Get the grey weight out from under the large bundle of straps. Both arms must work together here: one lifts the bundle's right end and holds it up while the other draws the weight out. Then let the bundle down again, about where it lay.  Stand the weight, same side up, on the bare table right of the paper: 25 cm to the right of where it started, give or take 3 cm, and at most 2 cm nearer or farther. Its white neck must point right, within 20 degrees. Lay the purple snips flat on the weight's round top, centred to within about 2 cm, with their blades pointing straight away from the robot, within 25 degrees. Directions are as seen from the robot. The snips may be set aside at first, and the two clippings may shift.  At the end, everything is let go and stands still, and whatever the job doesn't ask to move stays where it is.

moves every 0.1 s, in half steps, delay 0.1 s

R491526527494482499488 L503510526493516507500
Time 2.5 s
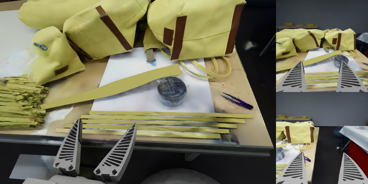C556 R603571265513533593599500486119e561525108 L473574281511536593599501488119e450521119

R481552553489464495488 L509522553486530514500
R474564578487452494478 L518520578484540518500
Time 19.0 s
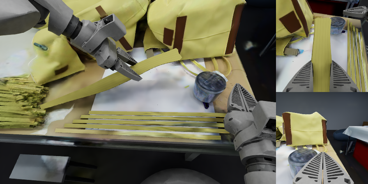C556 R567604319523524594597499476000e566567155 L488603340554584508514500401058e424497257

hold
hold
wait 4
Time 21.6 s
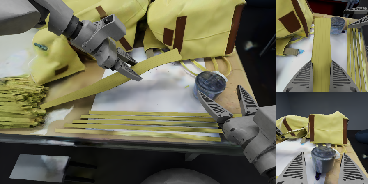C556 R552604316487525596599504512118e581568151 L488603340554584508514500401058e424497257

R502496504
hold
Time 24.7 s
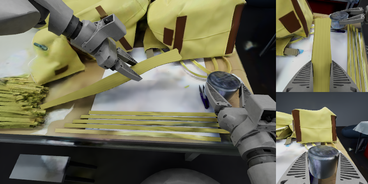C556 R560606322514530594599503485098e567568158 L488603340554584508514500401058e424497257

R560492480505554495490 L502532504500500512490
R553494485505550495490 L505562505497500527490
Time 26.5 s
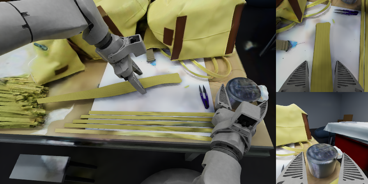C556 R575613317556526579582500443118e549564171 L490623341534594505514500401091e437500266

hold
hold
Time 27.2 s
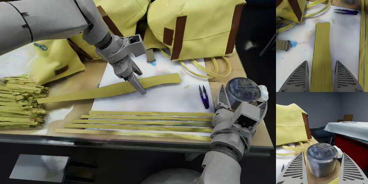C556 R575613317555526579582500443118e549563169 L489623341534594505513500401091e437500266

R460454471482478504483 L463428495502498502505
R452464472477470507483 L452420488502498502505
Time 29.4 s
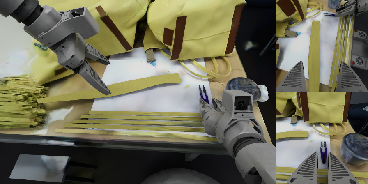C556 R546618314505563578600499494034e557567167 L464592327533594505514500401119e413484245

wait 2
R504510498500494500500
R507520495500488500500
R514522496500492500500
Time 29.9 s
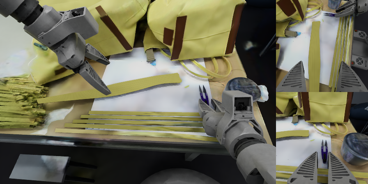C556 R546620314502563578600500498034e559568167 L464592327533594505514500401119e413484245

R510520497
R503516496
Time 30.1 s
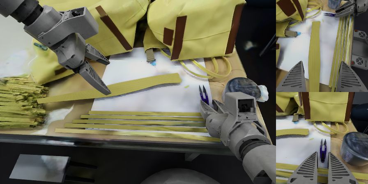C556 R547621314500563578600500500034e562569167 L464592327533594505514500401119e413484245

R501516494
R499512496500498500466
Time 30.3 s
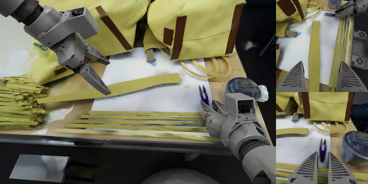C556 R547622314500563578600500500034e562569166 L464592327533594505514500401119e413484245

R501508496500498500466
R503506496500500500486
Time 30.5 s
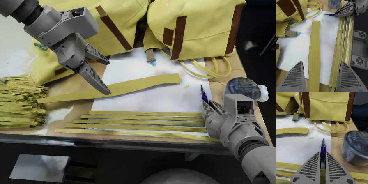C556 R547623314499562578600500501015e563569166 L464592327533594505514500401119e413484245

R501506494498502500486
R501506494498500498486
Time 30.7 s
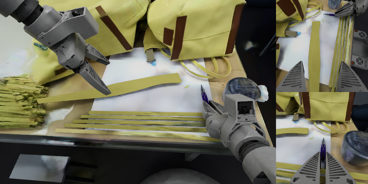C556 R547623314499562579600500501014e563569166 L464592327533594505514500401119e413484245

R501506494
R501506494
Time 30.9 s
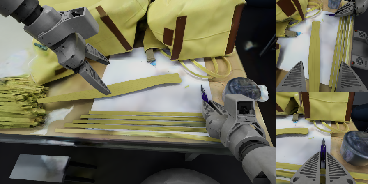C556 R547623314499562578600500501014e563569166 L464592327533594505514500401119e413484245

R499506496
R499504496
R499504496
R499504496
R499504496
R499504496
R499504496
R503472496
R509440495
R522416501502504502490
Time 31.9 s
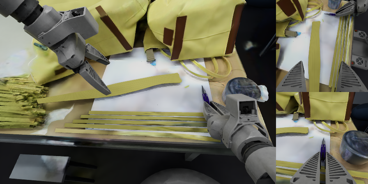C556 R548620312500563577600499501014e562569166 L464592327533594505514500401119e413484245

R533410504
R554428499502508500490
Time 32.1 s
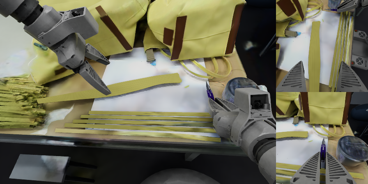C556 R551613312500563577600500500014e562569167 L464592327533594505514500401119e413484245

R572446497502512500490
R584470493502514500490
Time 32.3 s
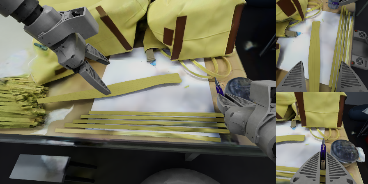C556 R557607311503563577600499497014e561569168 L464592327533594505514500401119e413484245

R585488489500514502490
R565504488500510502490
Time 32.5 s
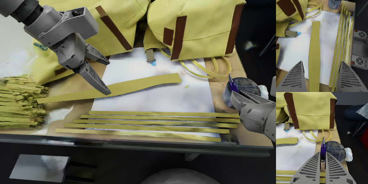C556 R566604311507563577600499491014e561569168 L464592327533594505514500401119e413484245

R545510492500506500490
R524510497
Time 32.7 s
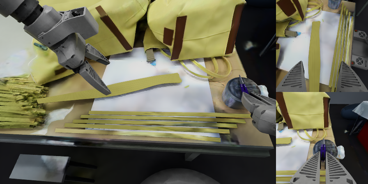C556 R573605309510563577599499488014e562569167 L464592327533594505514500401119e413484245

R510508503
R502508504
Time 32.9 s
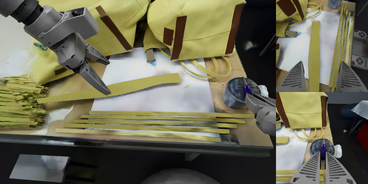C556 R575606309510563577599499487014e563569167 L464592327533594505514500401119e413484245

R500506502
R500500502502500502519
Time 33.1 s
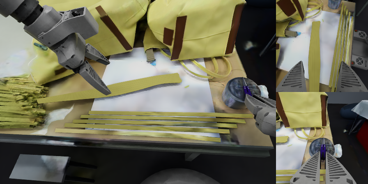C556 R575607309510563577599499487014e564569166 L464592327533594505514500401119e413484245

R500498502502500502519
R500498502502500500516
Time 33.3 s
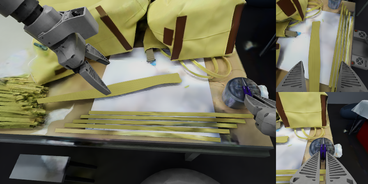C556 R575608309510563577599500487022e564569166 L464592327533594505514500401119e413484245

R498498502
R498498502
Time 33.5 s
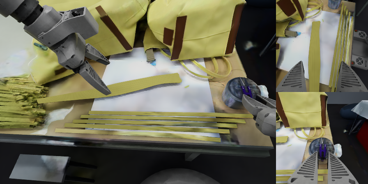C556 R575608309510563577599500487031e564569166 L464592327533594505514500401119e413484245

R498498502
hold
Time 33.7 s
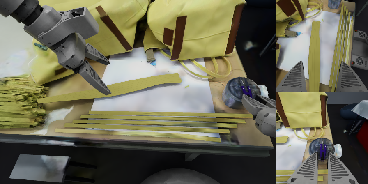C556 R575608309510563577599500487031e564569165 L464592327533594505514500401119e413484245

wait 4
R498474484502498500513
R496448468504496499513
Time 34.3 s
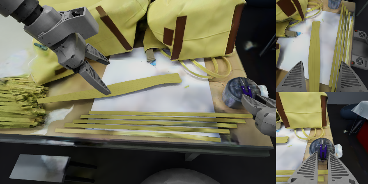C556 R575607309510562578599500488034e564569165 L464592327533594505514500401119e413484245

R493432444510490501540
R489424429516484500540
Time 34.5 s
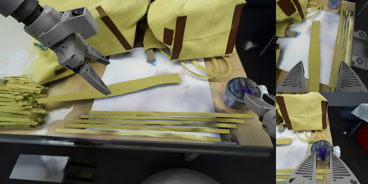C556 R574600305508560580599500490050e566568161 L464592327533594505514500401119e413484245

R493434428518482498540
R492448435518484498540
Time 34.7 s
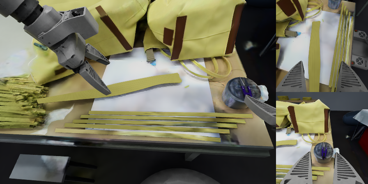C556 R573592299504555584600500495082e571566151 L464592327533594505514500401119e413484245

R495476460508490499532
R498498482500496500515
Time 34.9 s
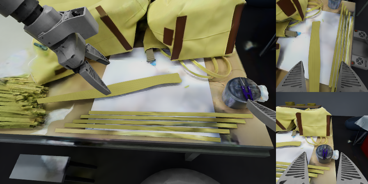C556 R573587294500550587600500500110e576563141 L464592327533594505514500401119e413484245

R501500496
hold
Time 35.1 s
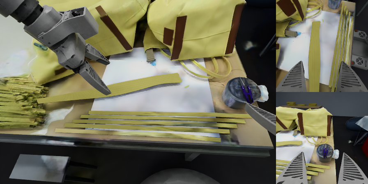C556 R572587292499550587600500501118e577562139 L464592327533594505514500401119e413484245

hold
hold
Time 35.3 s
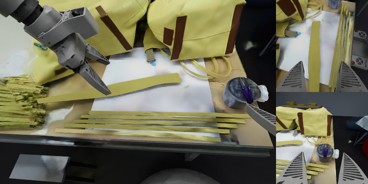C556 R573587292499550587600500501118e577562139 L464592327533594505514500401119e413484245

hold
hold
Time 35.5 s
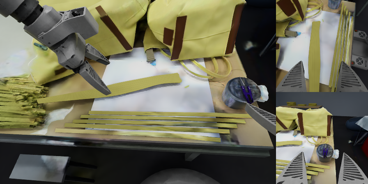C556 R573587292499550587600500501118e577562139 L464592327533594505514500401119e413484245

hold
hold
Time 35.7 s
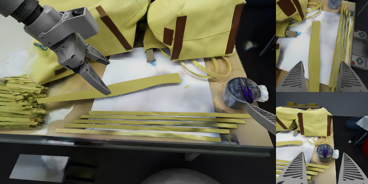C556 R573587292499550587600500501118e577562139 L464592327533594505514500401119e413484245

hold
hold
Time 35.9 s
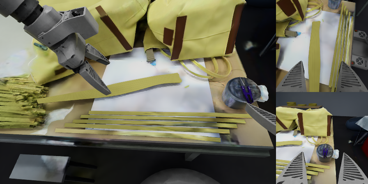C556 R573587292499550587600500501118e577562139 L464592327533594505514500401119e413484245

hold
hold
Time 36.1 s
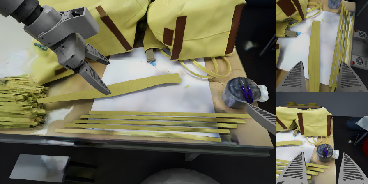C556 R573587292499550587600500501118e577562139 L464592327533594505514500401119e413484245

hold
hold
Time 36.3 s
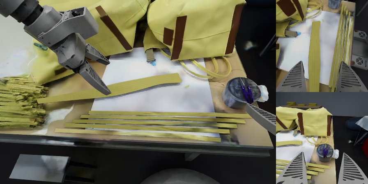C556 R573587292499550587600500501118e577562139 L464592327533594505514500401119e413484245

done
